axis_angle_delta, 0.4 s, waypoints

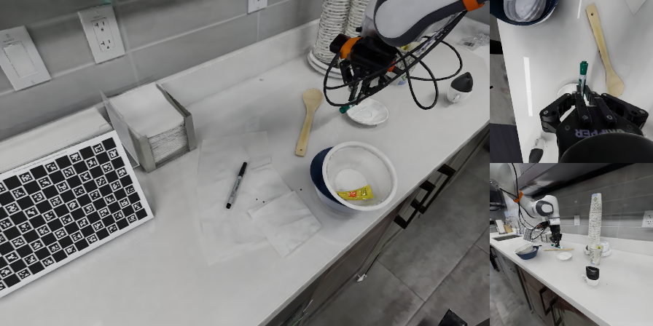R 620 -56 91, 2 0 -100, 99 15 2, 16. Camera 262 607 590, 52 -43 -74, -62 -79 2

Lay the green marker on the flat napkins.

position: 0.1 16.5 0.6; rotation: -0.27 -0.02 0.96 19.7; gripper: 0.0
